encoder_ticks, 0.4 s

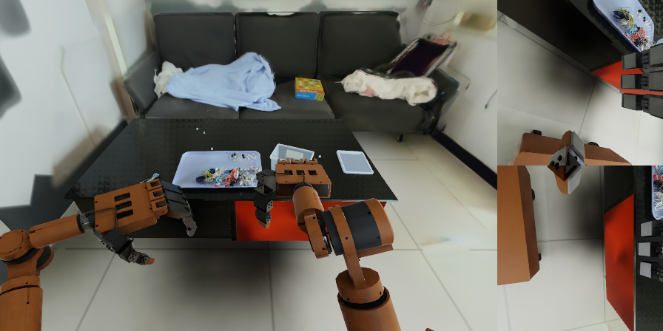R joints 127 -113 -111 -96 -38 73 19, 521 -84 161, -37 17 -91, -46 82 34, 114, tips -129 -30 147, -227 -163 111, -204 -195 108, -176 -221 95. L joints -95 -83 -116 97 -94 -90 -98, 474 248 95, -6 8 -99, 95 -31 -9, 95, tips -133 47 138, -187 154 123, -163 184 122, -134 207 110. Torso joints 214. Base. Camera 86 0 668, 79 -1 -61, -1 -100 0
3490,765,780,953,1612,2874,2260,114,-129,-30,147,-227,-163,111,-204,-195,108,-176,-221,95,962,1103,733,3153,979,1030,930,95,-133,47,138,-187,154,123,-163,184,122,-134,207,110,214,0,0,2048

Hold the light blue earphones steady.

3490,765,780,953,1612,2874,2260,114,-129,-30,147,-226,-162,111,-203,-195,109,-175,-220,96,962,1104,733,3153,979,1030,930,94,-133,47,138,-187,154,123,-163,184,122,-133,207,110,214,17,10,2048
